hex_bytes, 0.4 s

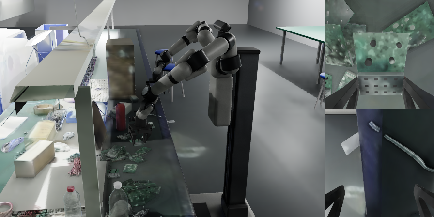R -38 686 2174, 1 100 -2, -99 1 -11, 89. L -117 743 1553, -10 99 -2, 90 10 43, 54. Camera 828, 0 34 94, 100 0 0

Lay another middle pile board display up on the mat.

80080080080080080001C99188C8247CA80A984823
